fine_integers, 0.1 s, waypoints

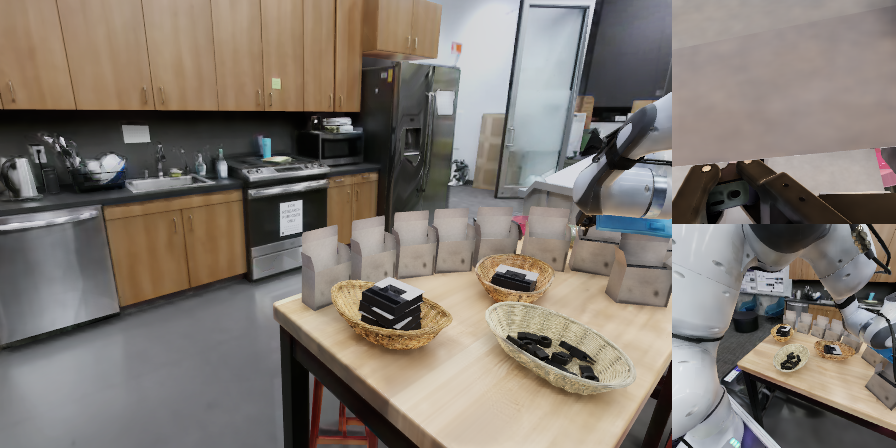R 542 -530 107, 37 -47 -80, 78 62 -1, 82. Camera 77 516 423, 84 -45 -31, -47 -88 1
54215,-53008,10691,11033,22924,-3715,8174

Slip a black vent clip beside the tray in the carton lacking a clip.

52902,-51183,13462,11052,22965,-3706,7810
